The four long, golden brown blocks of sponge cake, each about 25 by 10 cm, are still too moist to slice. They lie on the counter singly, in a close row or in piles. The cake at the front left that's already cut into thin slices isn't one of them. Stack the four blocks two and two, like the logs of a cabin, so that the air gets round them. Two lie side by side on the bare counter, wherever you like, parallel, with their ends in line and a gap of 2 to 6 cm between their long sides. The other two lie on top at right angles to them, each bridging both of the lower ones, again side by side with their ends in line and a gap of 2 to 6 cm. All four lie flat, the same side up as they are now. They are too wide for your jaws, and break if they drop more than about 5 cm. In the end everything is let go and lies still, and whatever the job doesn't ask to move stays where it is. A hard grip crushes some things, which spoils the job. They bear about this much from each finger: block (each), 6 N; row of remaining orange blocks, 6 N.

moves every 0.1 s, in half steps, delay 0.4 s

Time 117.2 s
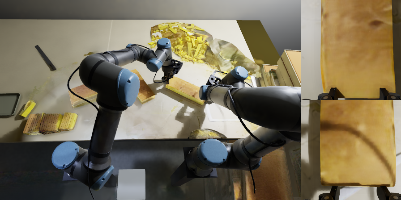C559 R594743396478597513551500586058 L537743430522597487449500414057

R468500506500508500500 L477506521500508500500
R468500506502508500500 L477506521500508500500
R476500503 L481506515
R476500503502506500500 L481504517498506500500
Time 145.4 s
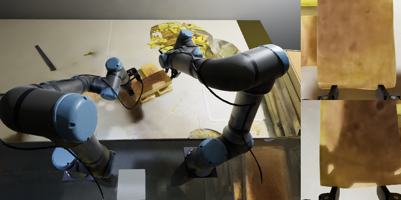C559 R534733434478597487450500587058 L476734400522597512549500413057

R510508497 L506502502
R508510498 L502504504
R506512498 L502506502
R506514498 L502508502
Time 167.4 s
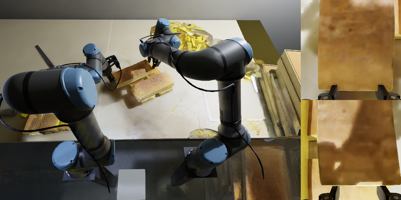C559 R505733457477596487451500587058 L447733423522597512549500413057

R527506513 L525502515
R529508512 L525502515
R525508511 L523502513
R525508509 L521502513
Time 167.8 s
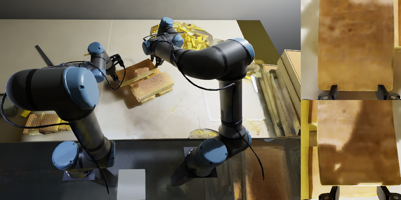C559 R510733459477596487451500587058 L452733426523597512549500413057

R523508509 L519502513
R521508509 L517502511
R518506507500498498500 L515502509
R516506505 L513502509
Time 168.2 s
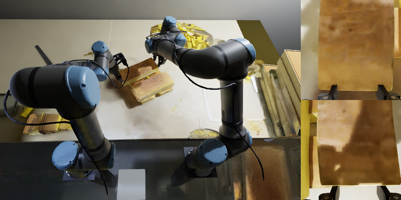C559 R514733462477596487451500587058 L456733428522597512550500413057

R516506505 L511502509
R514506505 L511502509
R512508503 L510502505
R508508502 L506502506
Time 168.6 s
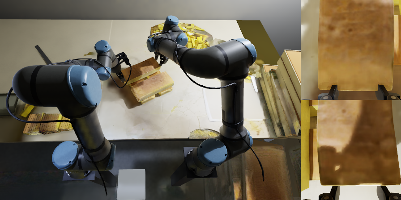C559 R517733463478597487450500586058 L459734429522597512550500413057

R506510500 L502504504
R506512500 L502508504
R506514500 L502508504
R506514500 L502508504
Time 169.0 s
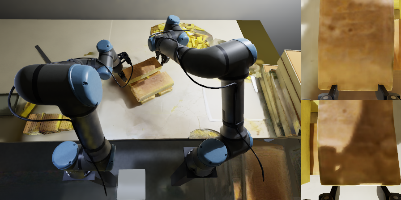C559 R519733464478597488450499586058 L461734430522597512550500413057

R506514500 L502508502
R506512498 L502506502
R504512498 L500506502
R504514498 L498508502
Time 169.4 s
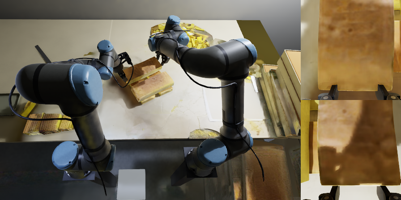C559 R519734465478597488450499586058 L461735430522597512550500413057

R504514498 L498508502
R504514498 L500508500
R504514496 L500508500
R504514498 L500510500
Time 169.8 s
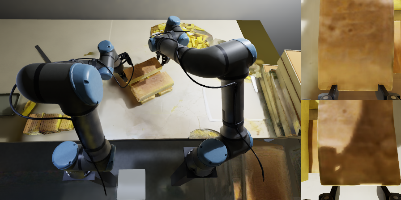C559 R519735465478597488450499586058 L462735431522597513550500413057

R504514498 L498508500
R502512498 L498506500
R502510498 L498506500
R502512498 L498508502
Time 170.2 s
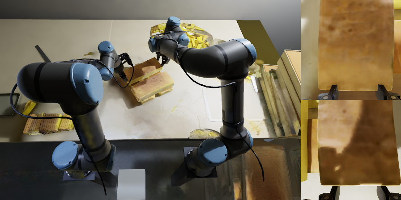C559 R519736465478597488450499586058 L462736431522597513550500413057

R502512498 L498508502
R502512496 L498506500
R504510496
R504508496
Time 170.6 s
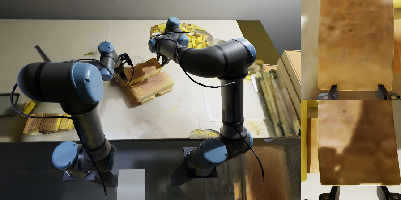C559 R519736465478597488450499586058 L462737431522597513550500413057

R502506498
R502508498
R502506498
R502506498
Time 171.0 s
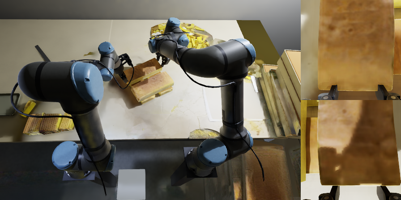C559 R520737465478597487450500586058 L461738431522597513550500413057

R502504498
R502504498
R502504498
R502504498
R502504498
R502504498
R502504498
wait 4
R504502502 L498500498
R506502504 L494500496
R512500507 L483498491
R517494511 L477492487
R515494511 L479492489
R508484508 L490482495
R504474504 L498474500
R504464502 L502464500
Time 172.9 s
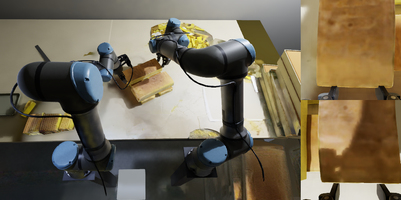C559 R521738465478597487450500586058 L459738429522597512550500413057

R502460504 L502462502
R502470504 L502472502
R504470506502500500529 L500472500502500500530
R506468506502500500529 L496470498500500500530
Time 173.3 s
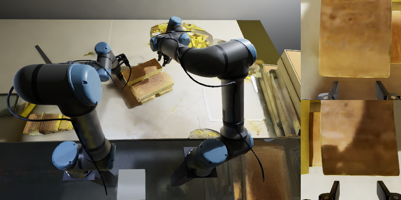C559 R523735466478597486450501586058 L458735429522597512550499413057

R506460508502500500527 L494462496500500500529
R508460508500500502514 L492464498500498500515
R508460508 L494464496
R506466508 L494468498
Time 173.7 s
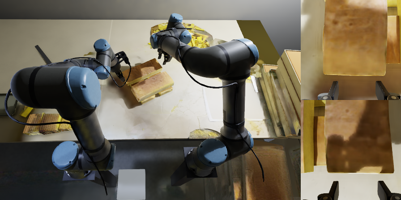C559 R523730466478597486450501586073 L458730428522597513550500413072

R506466506 L494468498
R506464506 L494468498
R508460506 L494464498
R508460508 L494464498
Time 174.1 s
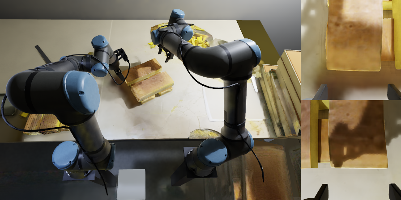C559 R524724467477596486450501586087 L457724428522597513550500414087

R508460508 L494462498
R506466508 L494468498
R504478504 L496480498
R504488504 L498490500
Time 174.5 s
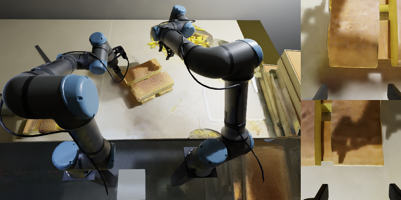C559 R525719467477596486450501586087 L456719427522597512550500414087

R502492502 L500494500
R502494502 L500496500
R502494502
R502494502
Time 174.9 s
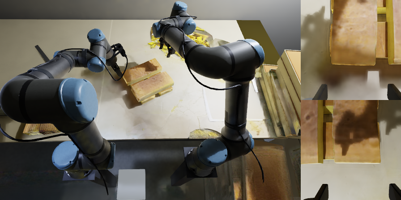C559 R526715468477596486450501586087 L455715427522597513550500414087

R500496502
hold
hold
hold
hold
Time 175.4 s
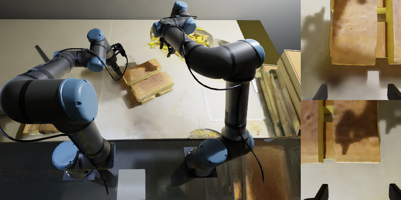C559 R526715468477596486450501586087 L455715427522597513550500414087

hold
hold
hold
hold
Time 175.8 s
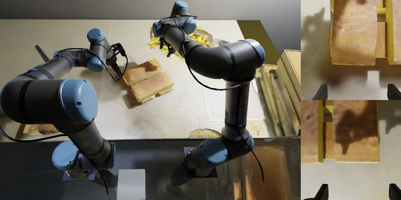C559 R526715468477596486450500586087 L455715427522597513550500414087

hold
hold
hold
hold
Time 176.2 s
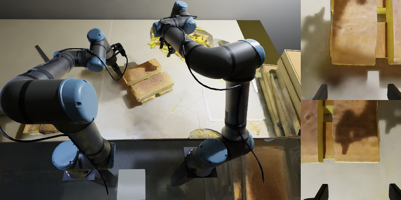C559 R526715468477596486450500586087 L455715427522597513550500414087

hold
hold
hold
hold
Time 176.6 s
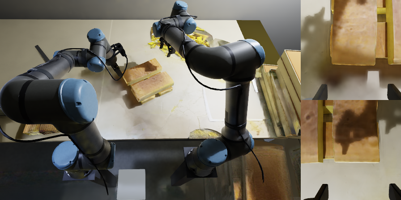C559 R526715468477596486450500586087 L455715427522597513550500414087

done
